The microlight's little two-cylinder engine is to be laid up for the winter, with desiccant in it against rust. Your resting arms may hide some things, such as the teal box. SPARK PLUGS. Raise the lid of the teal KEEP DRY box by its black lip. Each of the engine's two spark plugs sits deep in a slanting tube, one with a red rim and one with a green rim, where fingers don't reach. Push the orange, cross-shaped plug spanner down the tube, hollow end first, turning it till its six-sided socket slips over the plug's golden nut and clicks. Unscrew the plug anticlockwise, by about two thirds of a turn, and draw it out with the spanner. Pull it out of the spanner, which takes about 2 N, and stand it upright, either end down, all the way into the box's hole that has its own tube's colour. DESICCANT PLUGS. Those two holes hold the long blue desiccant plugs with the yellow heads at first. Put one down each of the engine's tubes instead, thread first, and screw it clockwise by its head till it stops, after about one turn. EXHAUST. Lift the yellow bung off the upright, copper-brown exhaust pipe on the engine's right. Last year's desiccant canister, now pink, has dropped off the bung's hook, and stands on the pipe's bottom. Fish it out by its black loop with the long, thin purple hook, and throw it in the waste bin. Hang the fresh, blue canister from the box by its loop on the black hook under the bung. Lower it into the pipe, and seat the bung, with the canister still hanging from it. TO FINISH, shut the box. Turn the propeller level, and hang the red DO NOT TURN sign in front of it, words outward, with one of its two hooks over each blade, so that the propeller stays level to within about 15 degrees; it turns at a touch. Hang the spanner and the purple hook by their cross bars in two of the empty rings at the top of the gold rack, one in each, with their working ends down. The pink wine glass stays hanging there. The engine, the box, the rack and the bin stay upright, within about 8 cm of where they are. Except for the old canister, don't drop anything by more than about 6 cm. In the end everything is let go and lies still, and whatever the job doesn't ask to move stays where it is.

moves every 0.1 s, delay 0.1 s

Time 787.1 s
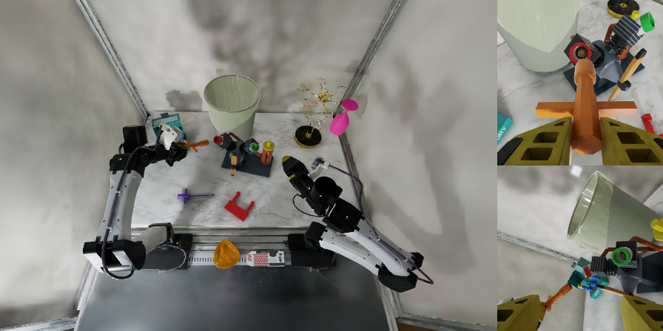C559 R537652348456511589539592508054 L445663369563549561570499429018

R528511510489507517500 L512523513504506502490
R518514508492505509500 L513519509502506501490
R503516504494500503500 L509515508501505501490
R491517499495495500500 L502513507
R492517500495496498500 L501513506
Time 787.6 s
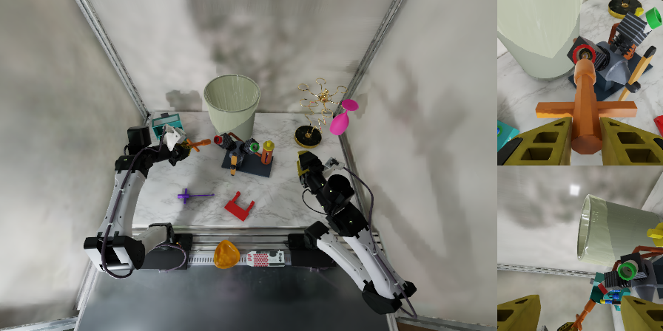C559 R547650351463509593519598498054 L446666371564547561568503426018

R493517500496497497500 L501512506
R494517500496497497500 L501512506
R495515500496498497500 L501511505
R497509500498498498500 L501507503
R498503500 L501502501
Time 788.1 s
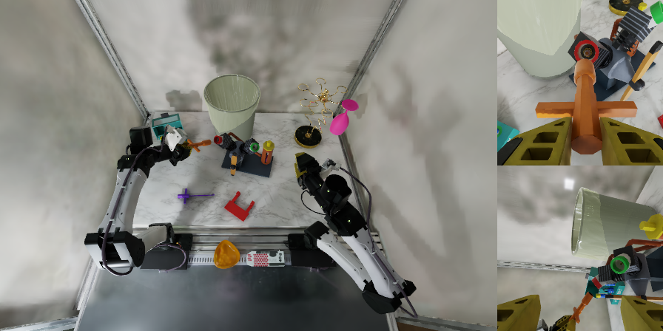C559 R545654351461513591520598495054 L446669373564548560567504426018

hold
hold
hold
L501501498
L501501498
hold
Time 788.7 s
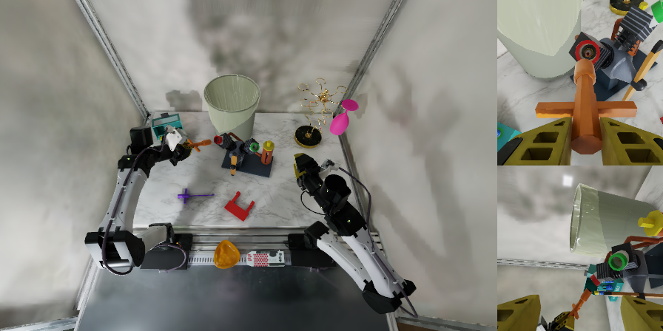C559 R545655351460513591521598495054 L446669373564547560567505426018

hold
hold
hold
hold
L503498504
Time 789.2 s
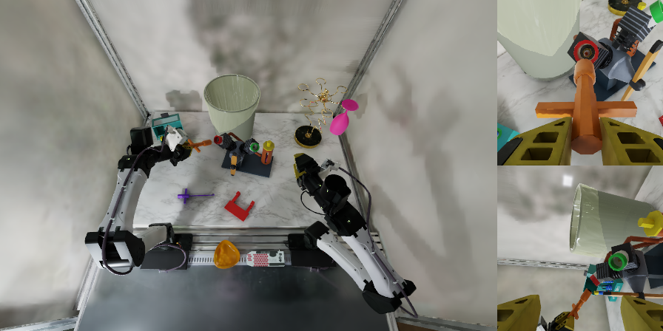C559 R545655351460513591521598495054 L447669373565547560566504425018

L506497507499502500490
L506497508
L505494510
L505487510502501500490
L506484511503502500490
L504485511503501500490
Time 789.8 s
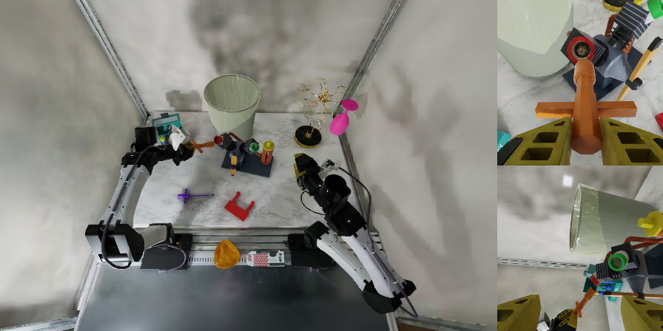C559 R545655351460513591521598495054 L449671375567549556564502423018

L504489510502501500490
L504491510501501500490
L504491510
L503489508
L502488505
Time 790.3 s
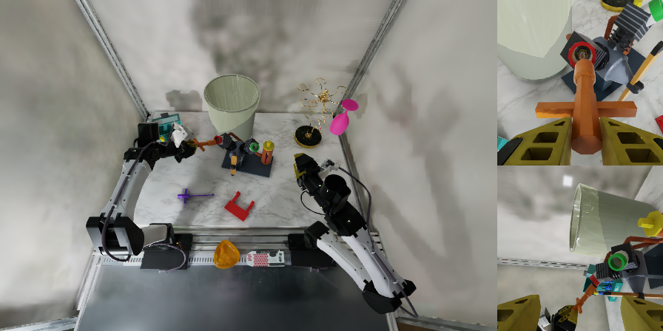C559 R545655351460513591521598495054 L451672377568550554562500422018

L500487505503500500490
L500487506503499500490
L500487506503499500490
L500490504
L500496503
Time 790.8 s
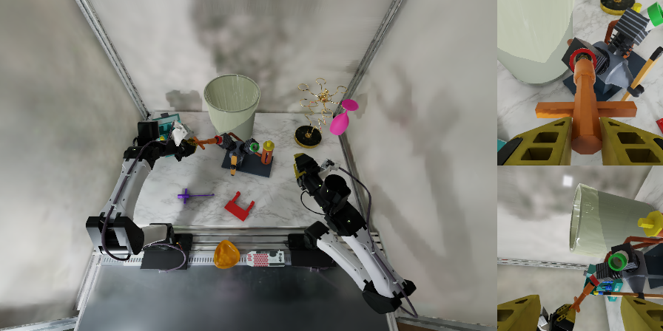C559 R545655351460513591521598495054 L451670378568549555562502422018

hold
hold
hold
L498499501
L498499501
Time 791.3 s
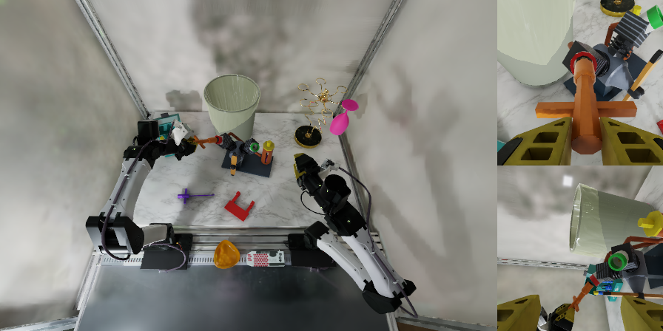C559 R545655351460513591521598495054 L451669378568549555562502422018

hold
hold
L500502501499500500490
L501504502
L501506503498501500490
L502508502
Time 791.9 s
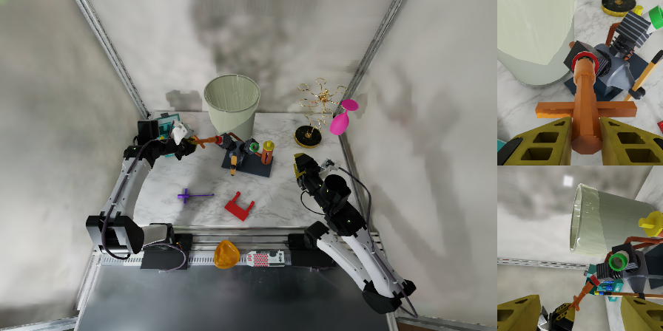C559 R545655351460513591521598496054 L451670379568549555562501422018

L501508501497501500490
L500507499
L499509497497500500490
L499511497497500500490
L500512498496500500490
L501513499496501500490
L502513501495501501490
L503513502494501502490
L505511503493501504490
L506511503492501507490
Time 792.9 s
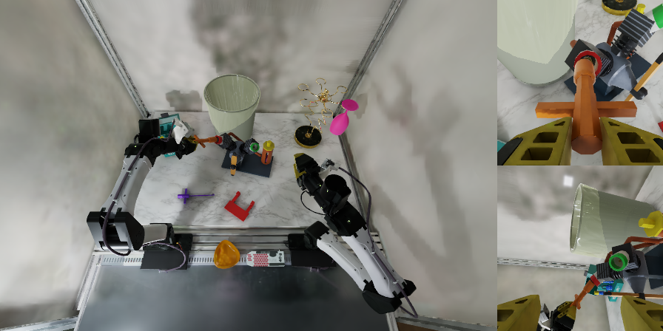C559 R545655351460513591521598496054 L451670380567550554562500422018

L506513501492501507490
L505514499491501508490
L505516499491502508490
L505516499491502508490
L506516499492503508490
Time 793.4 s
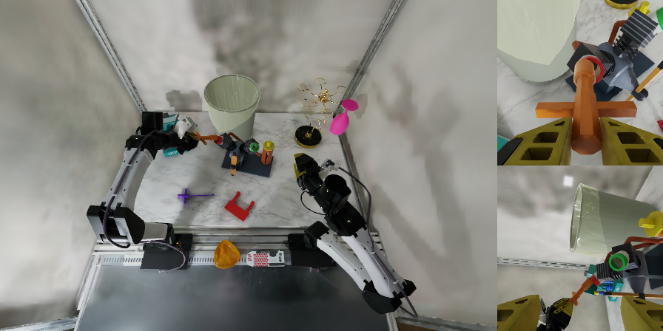C559 R545655351460513591521598496054 L453668382564556552563500422018

L507516500492503509490
L506516500493503508490
L507516500493503509490
L508516501492504509490
L507516501493504508490
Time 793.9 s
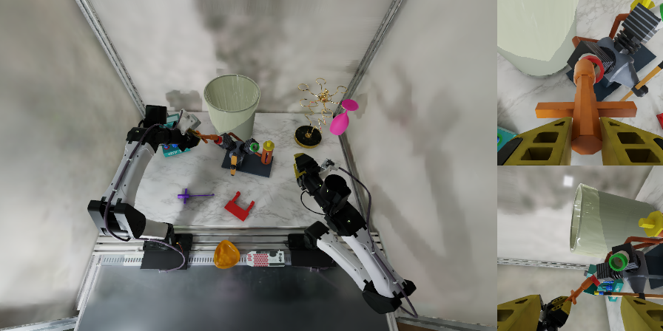C559 R545655351460513591521598496054 L454666383559564549563501422018

L508518502493504507490
L509519503494504506490
L509520503495504506490
L510522504495504504490
L512524506496504503490
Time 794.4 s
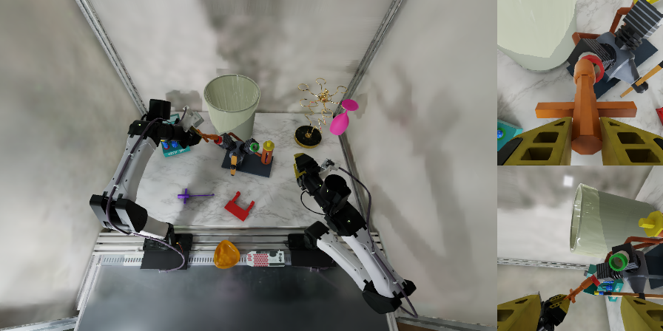C559 R545655351460513591521598496054 L455665384556568547563502422018

L513525507496504503490
L500500500500500500490
hold
hold
hold
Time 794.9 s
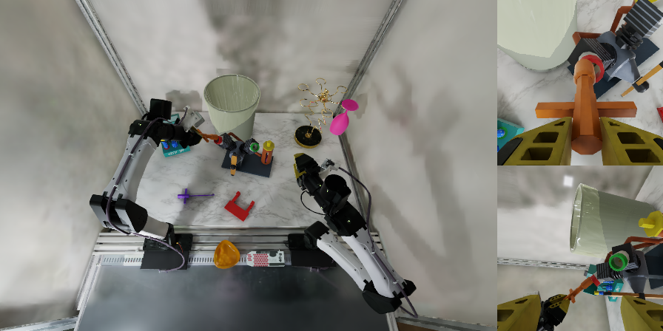C559 R545655351460513591521598496054 L455665383555569547563503422018

L499503498502501498490
L497505496503501495490
L496507494505501493490
L496507492506502492490
L496507491506502492490
L496507490505502491490
L496507490505502491490
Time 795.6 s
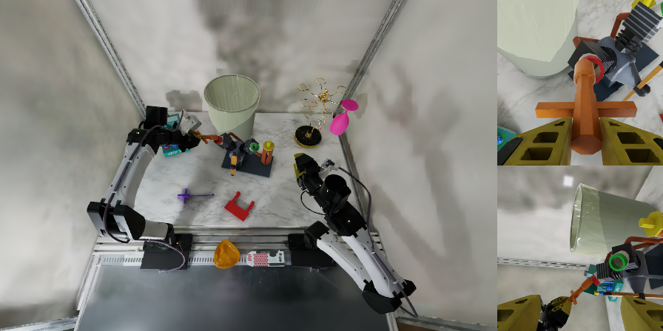C559 R545655351460513591521598496054 L454667382561560552563504422018

L496507489504502492490
L497505490503502493490
L497504490503502493490
L497504489504502492490
L497503489504502493490
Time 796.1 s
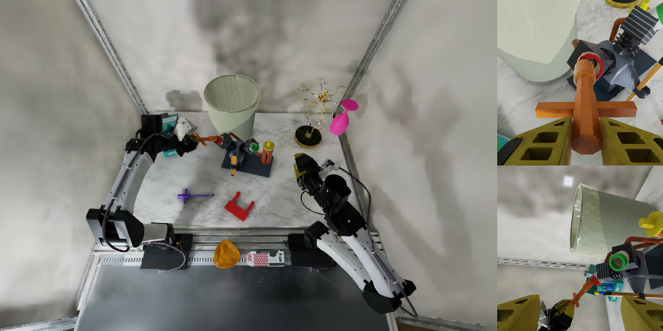C559 R545655351460513591521598496054 L452669381565554554562503422018

L499502490503502495490
L501499493502502496490
L501500493501501497490
L500501492
L500502492
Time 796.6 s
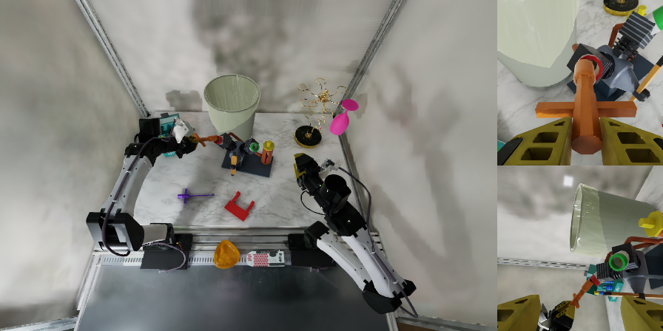C559 R545655351460513591521598496054 L452669380567549555562503422018

L500501493
L500501496
L500502498
hold
hold
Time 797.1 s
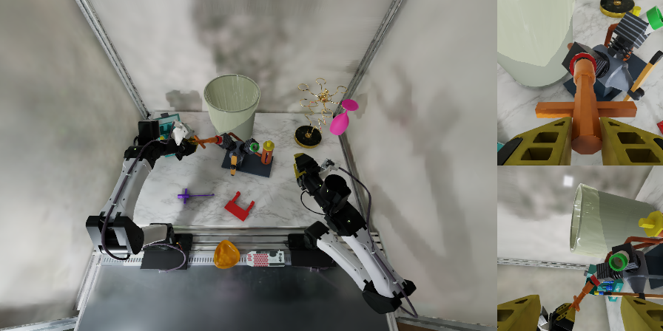C559 R545655351460513591521598496054 L452670378568549555562502421018

L500502501499501500490
L501504502
L502506503497501501490
L503509505497501501490
L502511504496501501490
L501512503496501501490
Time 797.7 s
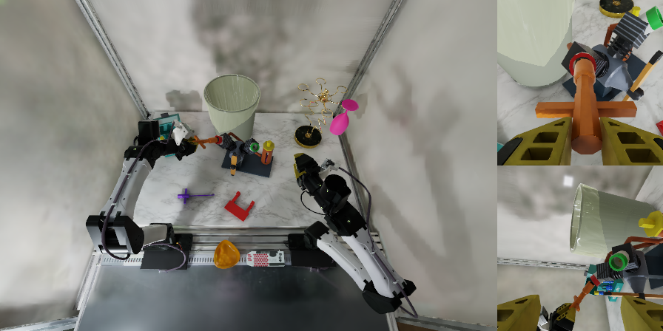C559 R545655351460513591521598496054 L452670379569549554562501421018

L500512502496500501490
L500514501496500501490
L500515502495500501490
L501515503495501501490
L502515504494501502490
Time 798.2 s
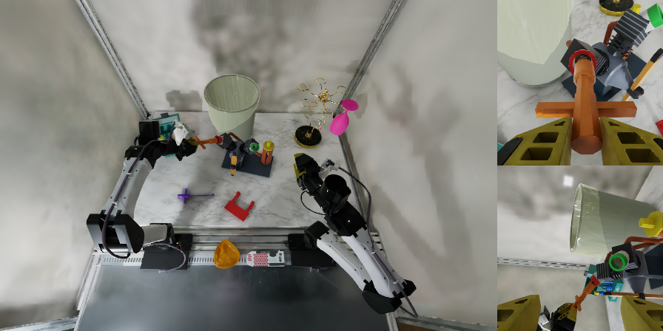C559 R545655351460513591521598496054 L452671379569549554561500421018

L504516506494501502490
L505514507493501505490
L506512509492501507490
L506511509492501508490
L507511509492501510490
L505508505492500511490
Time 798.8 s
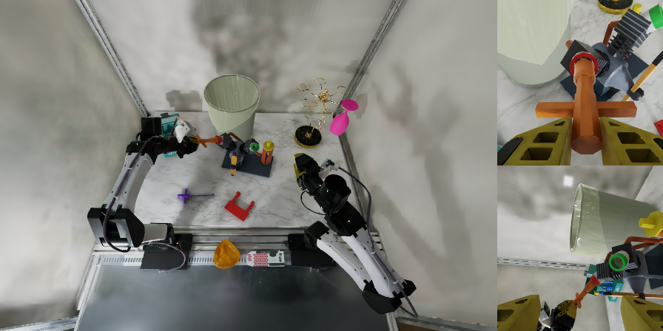C559 R545655351460513591521598496054 L453671381569552551560498420018

L503507502493500511490
L503506501493500511490
L503505502493501512490
L503505502493501511490
L503505502493501511490
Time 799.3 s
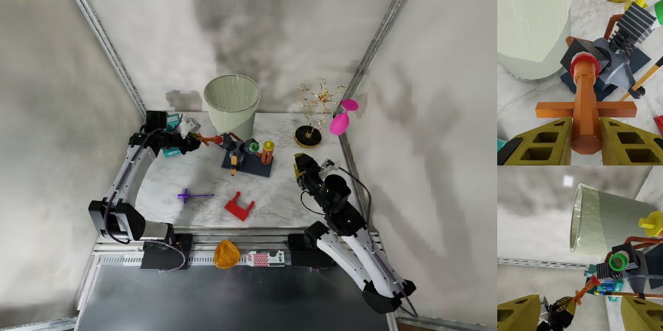C559 R545655351460513591521598496054 L455670383564560548561498421018

L503504502494501512490
L503504502495502511490
L504506502495502510490
L504507503496502509490
L504507503496501509490
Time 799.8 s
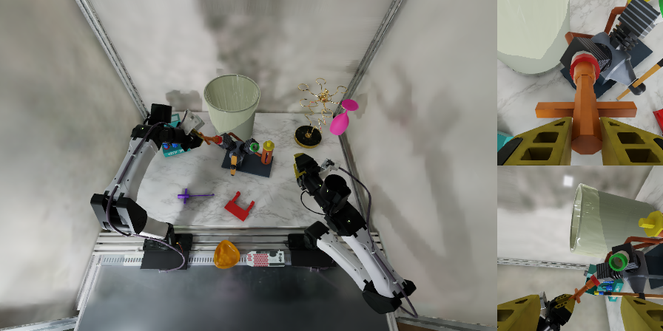C559 R545655351460513591521598496054 L456669384560566545561499420018

L505508504497501507490
L505508504498501506490
L505509504498501505490
L506509506498501505490
L508509508498501505490
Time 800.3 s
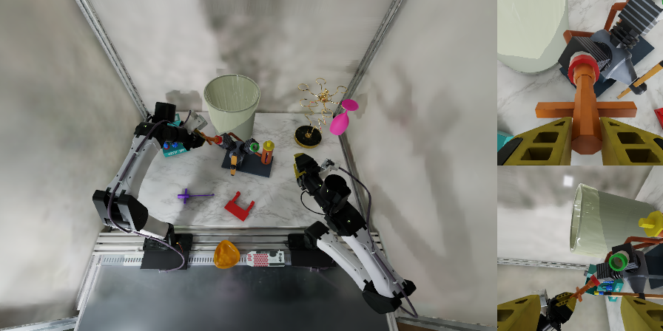C559 R545655351460513591521598496054 L458670384559568544560500420018

L508509508498501504490
L506507507499500504490
L504505505499500504490
L504504504499500504490
L503504504499500503490
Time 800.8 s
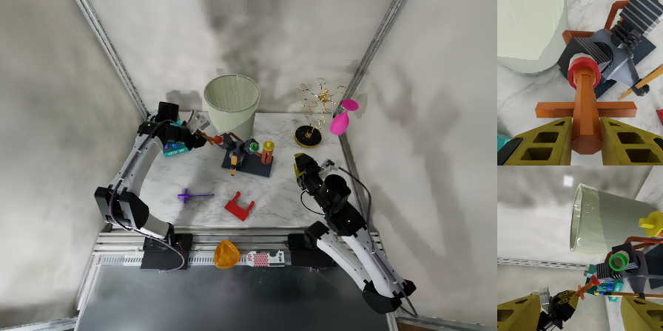C559 R545655351460513591521598496054 L459672385558569543559500420018

L503504504499500503490
L502503503
L501502502
hold
hold
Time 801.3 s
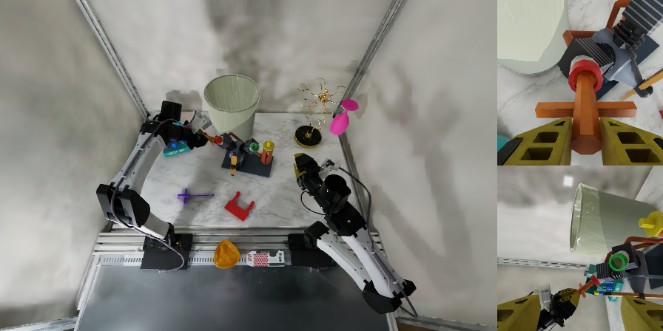C559 R545655351460513591521598496054 L460673387557571543559501419018

hold
hold
hold
L499501499504506504490
L500502500508511508490
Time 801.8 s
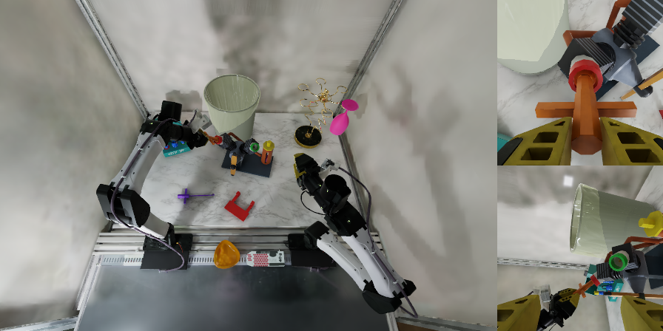C559 R545655351460513591521598496054 L460672386556571543559501419018

L501503501513517511490
L502504502515520513490
L502505502517521513490
L503506503518522514490
L503506503518523514490
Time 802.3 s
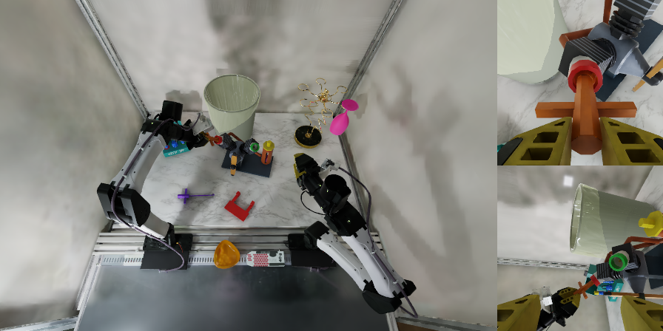C559 R545655351460513591521598496054 L461673387556571542541520411018

L504507504519523514490
L504508504519523514490
L504509505519523514490
L504509505519523515490
L504509505520524515490
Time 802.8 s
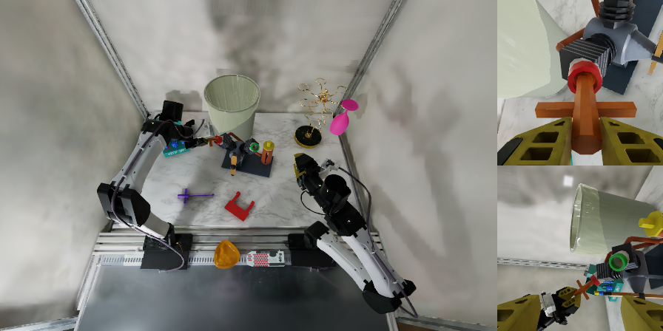C559 R545655351460513591521598496054 L461673387556571542517540410018

L504509505520524515490
L504509505520524515490
L504509505520524515490
L504509505520524515490
L504509505520524515490
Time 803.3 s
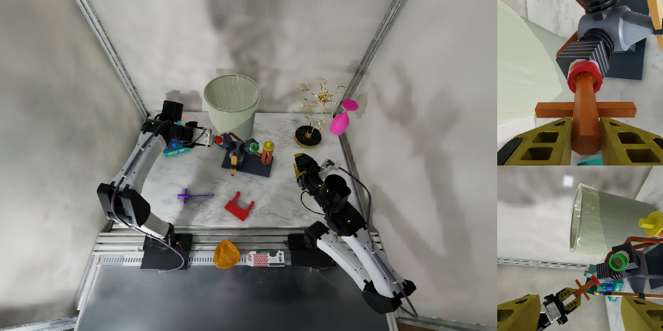C559 R545655351460513591521598496054 L461673386556571542484559421018

L504509505520524515490
L504510506520524515490
L504510506520524514490
L504510506515518510490
L504510505510512507490
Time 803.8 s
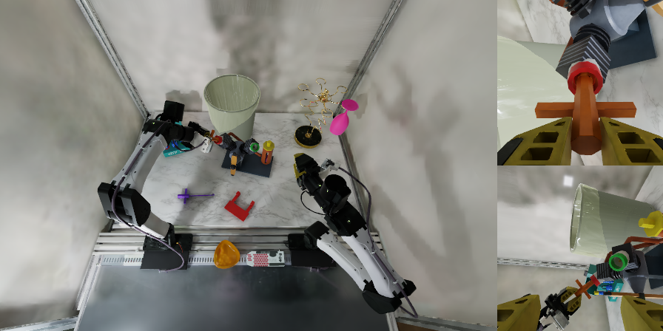C559 R545655351460513591521598496054 L462673387556572542456568441018

L504510505506507504490
L504510505504505502490
L500500500500500500490
hold
hold
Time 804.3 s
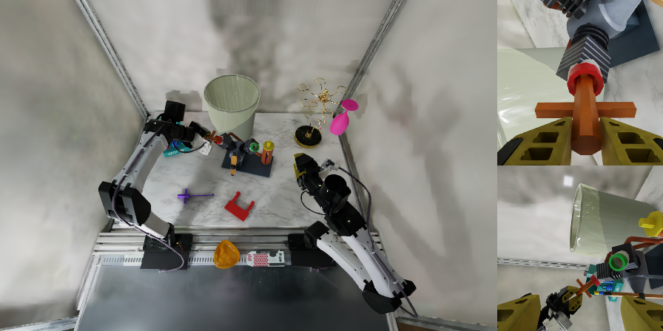C559 R545655351460513591521598496054 L462674387555572541453568445018

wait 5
L500500500500500500524
L500500500500500500524
L500500500500501500519
hold
hold
hold
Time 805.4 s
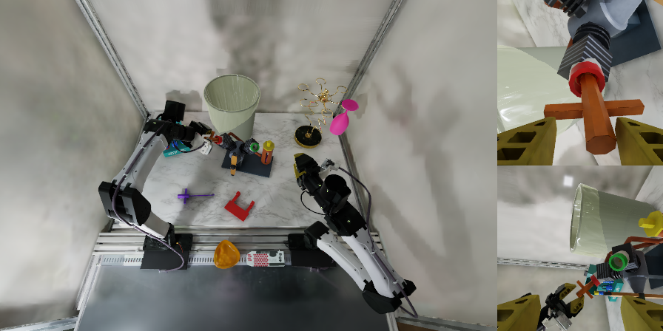C559 R545655351460513591521598496054 L462673387555572542453569445040

L500501499487485490500
L500501499475469481500
L500501499465455473500
L500501499459448468500
L500501499456445466500
L500501499455443465500
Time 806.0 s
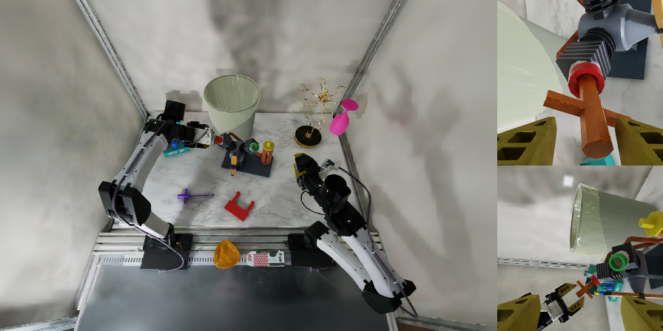C559 R545655351460513591521598496054 L462674387555572542504548412040

L501501499454442465500
L500501499454442464500
L500501499466458474500
L500500499479474484500
L500500500489487491500
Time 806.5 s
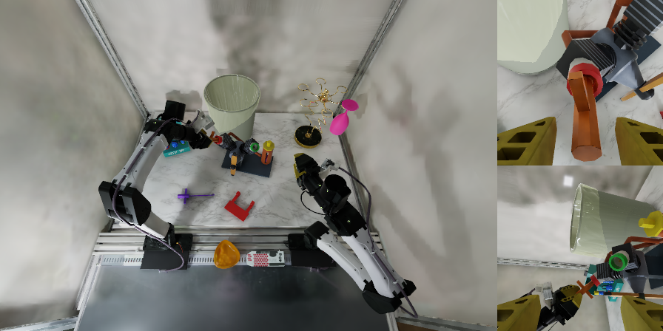C559 R545655351460513591521598496054 L462674387555572542562498421040

L500500500494493495500
L500500500497496497460
L500500499498498498460
L500500499499499499483
L500499499500500500483
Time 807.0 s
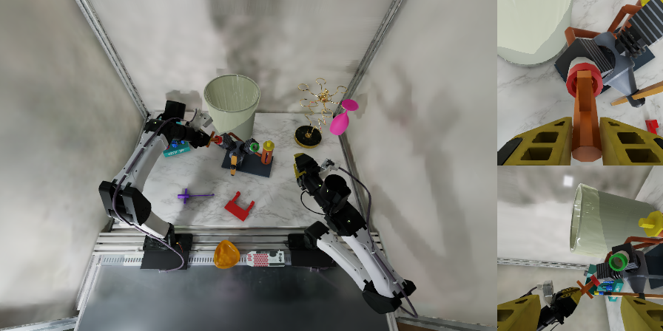C559 R545655351460513591521598496054 L462674387555572542569489428018

L501500499500501500483
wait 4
L500500499505506503490
L501501500509512507490
L502502501513517510490
L503503502515519511490
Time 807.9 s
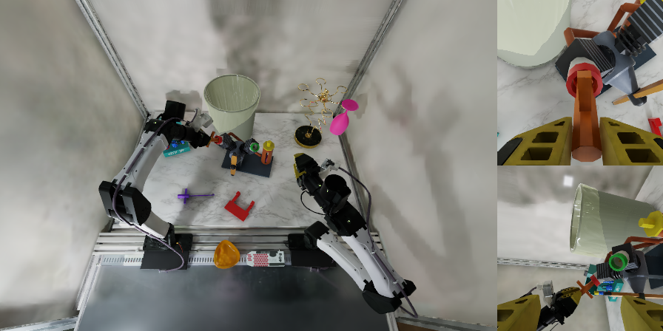C559 R545655351460513591521598496054 L462674387555572542564495424018

L504504502516521512490
L505506503517522513490
L500500500500500500490
L500500500500500500490
hold
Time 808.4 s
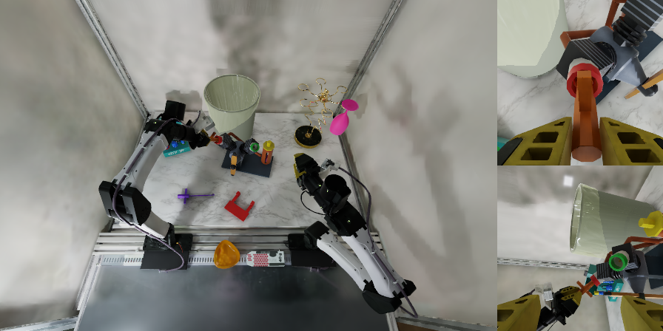C559 R545655351460513591521598496054 L462674387555572542556505417018

hold
hold
L500500500488485491490
L500500500476470482490
L500500500466457474490
L500500500461450470490
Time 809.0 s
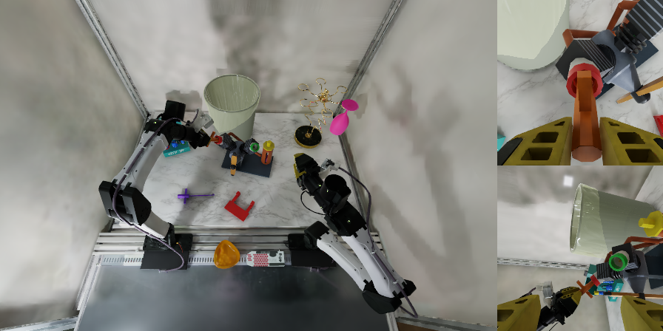C559 R545655351460513591521598496054 L462674387555572542571486431018

L499500500458447468490
L499500499456445466490
L500500499455443465490
L501499498455443465490
L501499498455444465490
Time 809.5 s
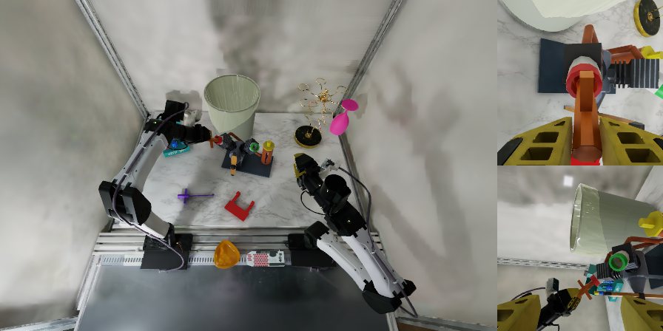C559 R545655351460513591521598496054 L462674387555572542581442494018

L500499498455443465490
L501499498455443465490
L501499498455443465490
L502498498455443464490
L502498498455443465490
